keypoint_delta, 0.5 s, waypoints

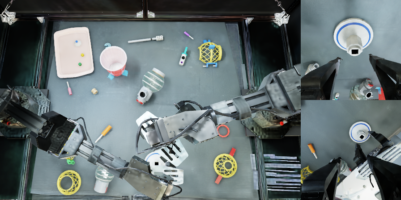R 26 704 65, -1 100 -1, 65 0 -76, 42. L 30 856 11, 0 97 26, -100 0 0, 47. Camera 934, 1 96 27, 100 -1 0

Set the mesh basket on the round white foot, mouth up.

R500500500503500497497500504 L499490492497500500506500497
